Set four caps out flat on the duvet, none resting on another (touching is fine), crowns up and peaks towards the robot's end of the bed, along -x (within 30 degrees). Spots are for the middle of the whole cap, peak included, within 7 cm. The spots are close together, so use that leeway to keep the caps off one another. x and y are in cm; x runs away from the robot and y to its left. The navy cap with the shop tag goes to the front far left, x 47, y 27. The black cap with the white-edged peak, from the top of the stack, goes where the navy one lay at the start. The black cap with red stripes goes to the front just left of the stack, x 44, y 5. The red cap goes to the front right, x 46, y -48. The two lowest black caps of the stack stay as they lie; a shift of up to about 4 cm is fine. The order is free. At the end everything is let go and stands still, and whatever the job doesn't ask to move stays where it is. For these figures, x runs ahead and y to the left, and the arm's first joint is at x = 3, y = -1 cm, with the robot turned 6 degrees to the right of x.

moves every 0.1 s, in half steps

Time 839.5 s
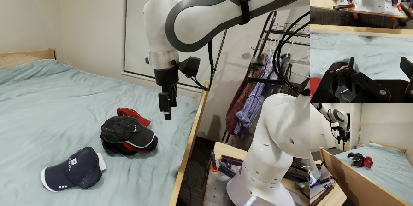C525 R521569372527596501470509405087e612470335

R475516503499508504500
R450532506498518508500
R427546510496526511500
R414554511493530513500
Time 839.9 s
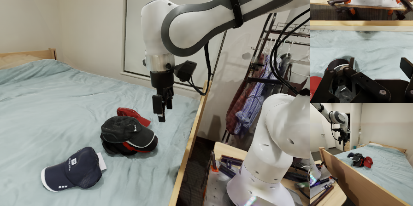C525 R517572372523597500466508406087e610469336

R407554514493532513500
R403550515493534513500
R401548515494534511500
R399546514494534511500
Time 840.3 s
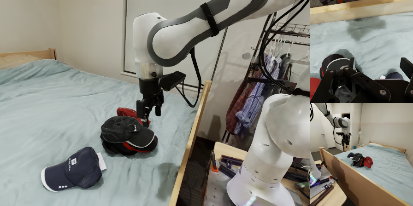C525 R504582374515599494450503413087e598468342

R399546514493534513500
R399548514493534513500
R399548514493534513500
R401548515493534513500
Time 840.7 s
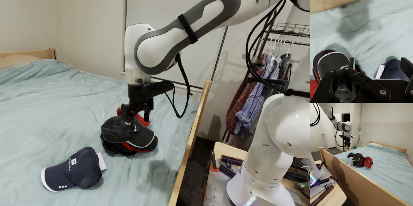C525 R491590376507599490438497422087e587469347

R399548514493534513500
R399550514493534513500
R399550514493534513500
R397550514493534513500
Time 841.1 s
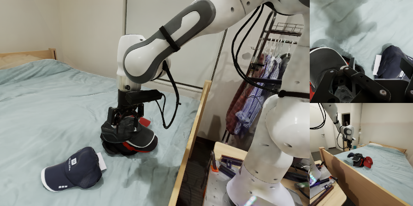C525 R479597378499599488427491433087e577471352

R397550514495532513500
R398550512495532513500
R396550512493532513500
R396550510493534513500
